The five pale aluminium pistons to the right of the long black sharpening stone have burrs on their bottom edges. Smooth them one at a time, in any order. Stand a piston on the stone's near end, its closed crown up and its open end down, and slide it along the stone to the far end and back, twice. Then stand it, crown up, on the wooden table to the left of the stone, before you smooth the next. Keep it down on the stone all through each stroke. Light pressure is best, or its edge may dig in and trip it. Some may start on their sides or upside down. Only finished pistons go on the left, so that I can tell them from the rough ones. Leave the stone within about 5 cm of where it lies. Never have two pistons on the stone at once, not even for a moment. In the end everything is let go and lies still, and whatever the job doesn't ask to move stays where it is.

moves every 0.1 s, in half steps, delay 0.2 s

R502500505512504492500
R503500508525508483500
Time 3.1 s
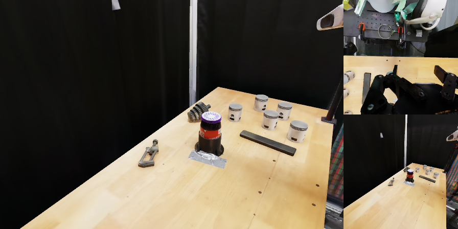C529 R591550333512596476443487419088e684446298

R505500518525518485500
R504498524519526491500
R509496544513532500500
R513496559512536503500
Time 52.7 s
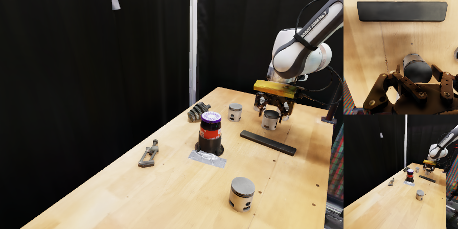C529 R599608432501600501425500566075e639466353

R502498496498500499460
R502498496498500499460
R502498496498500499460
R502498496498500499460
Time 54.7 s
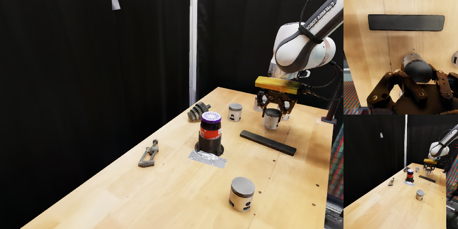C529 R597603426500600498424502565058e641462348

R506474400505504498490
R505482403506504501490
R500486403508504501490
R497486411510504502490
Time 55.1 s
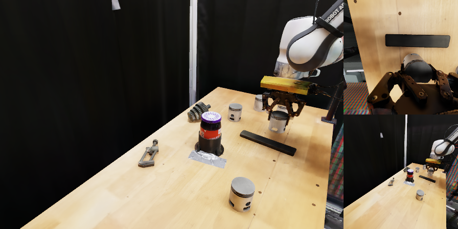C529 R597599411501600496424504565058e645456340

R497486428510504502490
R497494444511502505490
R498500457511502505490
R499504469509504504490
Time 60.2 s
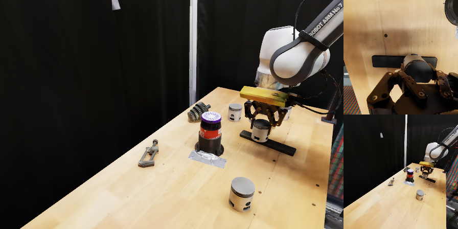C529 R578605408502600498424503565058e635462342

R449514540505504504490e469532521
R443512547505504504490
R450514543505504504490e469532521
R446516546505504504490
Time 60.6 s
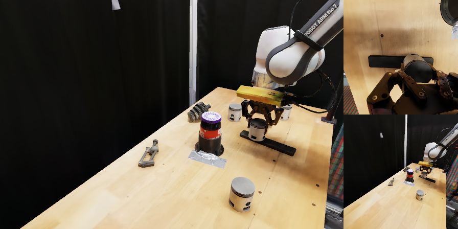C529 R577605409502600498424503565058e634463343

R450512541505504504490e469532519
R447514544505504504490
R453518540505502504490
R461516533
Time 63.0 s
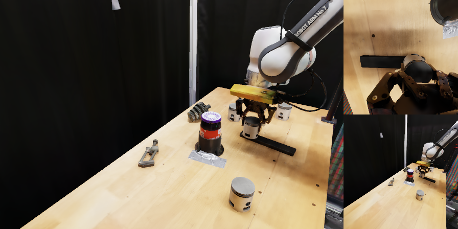C529 R573605413501600499425502566058e632465345

R572512443
R573510441
R573508441
R574502439
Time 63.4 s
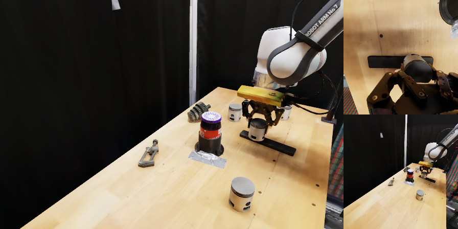C529 R578605409501600499425501566058e635462343

R582502432e538464465
R591502425
R588506428
R580508435
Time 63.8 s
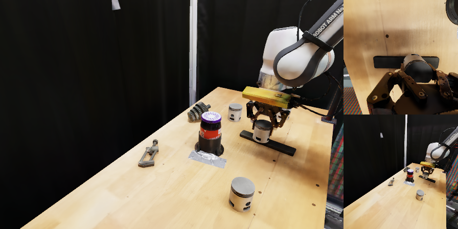C529 R582605405501600499425501566058e637460341

R575502442e535470467
R584502433
R584506431
R577502438e536472468
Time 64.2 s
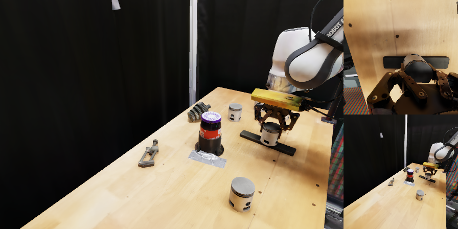C529 R587605401501600499426501567058e640458339

R573504441
R571508445e529478474
R571510445
R567504449e529478474
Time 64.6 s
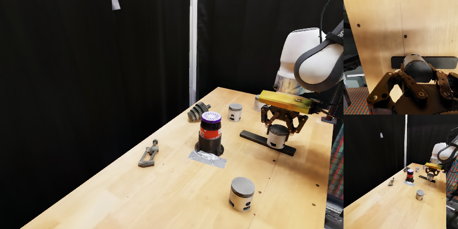C529 R591605397501600499426501567058e642456337

R571504446
R564504452498498495490
R554506459
R550504463
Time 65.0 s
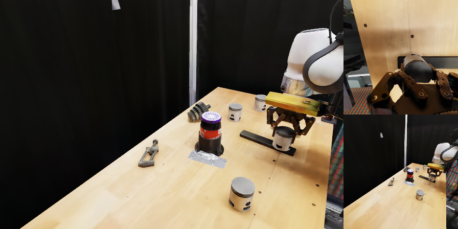C529 R594605394501600499426501567058e644454335

R543504469
R541500473e517490486
R541504473
R538504474
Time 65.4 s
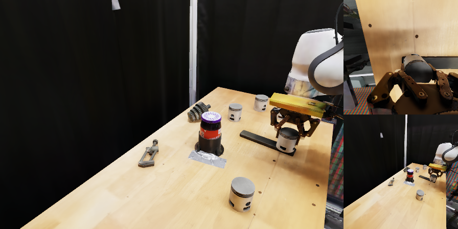C529 R596605392501600499426501567058e645453334

R500500500500500500490
R500500500
hold
hold
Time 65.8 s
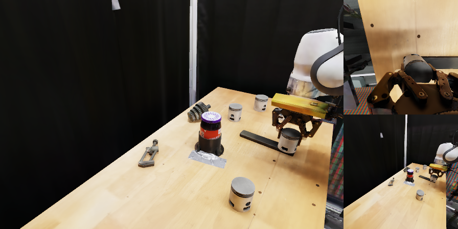C529 R597605391501600499426501567058e646453333

hold
hold
hold
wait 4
R495504506
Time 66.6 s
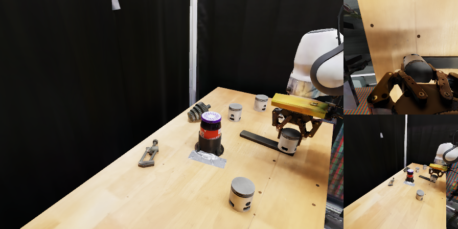C529 R597605391501600499426501567058e646453333

R492510514500496500490
R482514520
R473514530
R466514535
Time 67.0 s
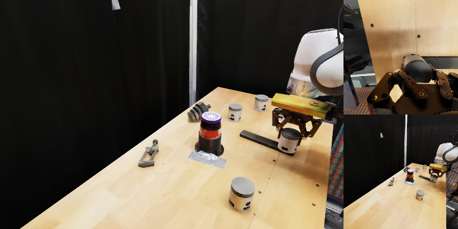C529 R597605391501600498426502567058e646453333

R460514539
R453512545505498502490
R447512548507498503490
R449514545507500503490
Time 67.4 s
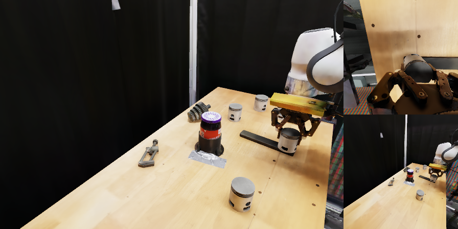C529 R596605393502600497425503566058e644454334

R452516542507500503490
R453514540506500505490
R453514540505500504490
R451514539505500502490
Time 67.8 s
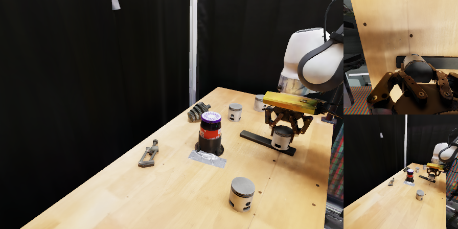C529 R593605396502600497425503566058e642455336

R453516540
R453520540
R453520540505500502490
R450518541505500504490
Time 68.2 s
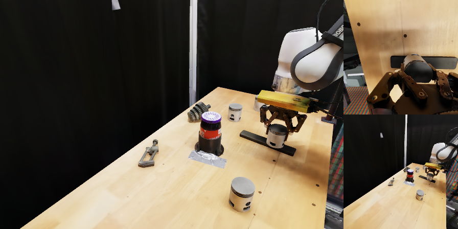C529 R590605398502600497425503566058e640457337

R447518544506500505490
R447518544505500504490
R450510541505500502490
R500500500500500500490
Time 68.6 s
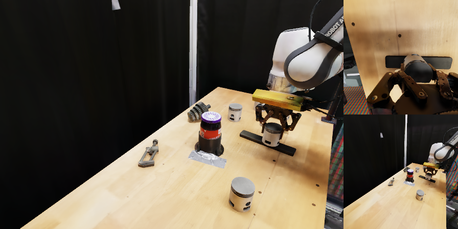C529 R587605401502600497425503566058e639458338

hold
R510500493
R510500493
R504504500
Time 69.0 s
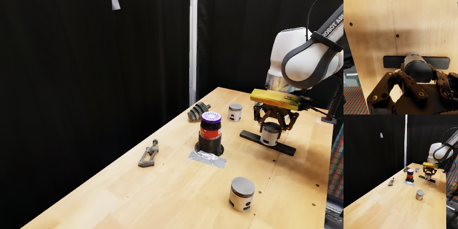C529 R586605402502600497425503566058e638459339

R500508504500502500490
R492508512
R484508521502502501490
R478508525
R471508529
R465508534505500502490
R462512535505500502490
R462516535505502504490
R462516535505502504490
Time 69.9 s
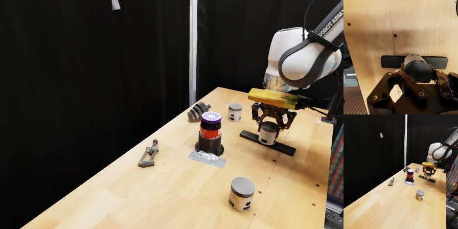C529 R584605403502600497425503566058e637459339

R461516537505502504490
R458514540505500502490
R455512541505500502490
R455516541505500502490
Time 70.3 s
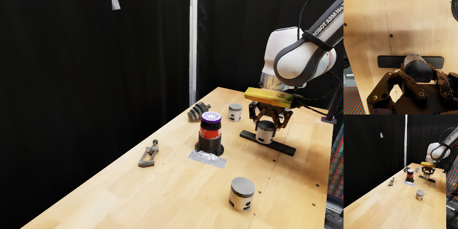C529 R582605405502600497425504566058e636460340

R457518537505500502490
R459522536505500502490
R457522537505500504490
R454522538505502504490
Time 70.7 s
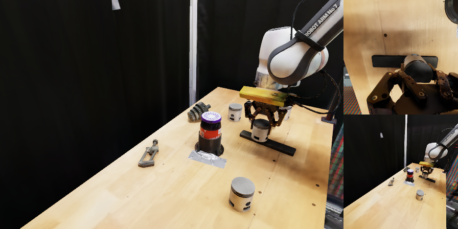C529 R579605408502600497425504566058e634462342

R452520542506502505490
R452520542506502505490
R457520537506502505490
R460522535505502504490
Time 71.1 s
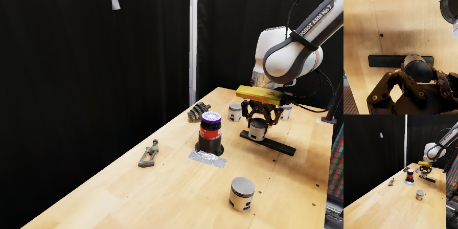C529 R577605410502600497425504566058e633464342

R458522534505502504490
R460518535505502504490
R457512536506502505490
R460516535506502505490e480526520
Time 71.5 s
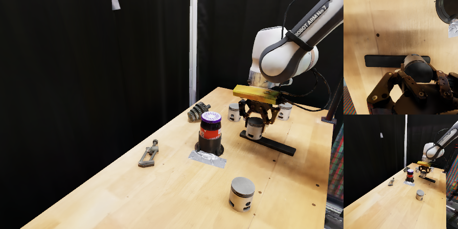C529 R575605412502600497425504566058e631465343

R461516533506502505490
R468516527505502502490
R472518522505502502490
R474518523505502504490
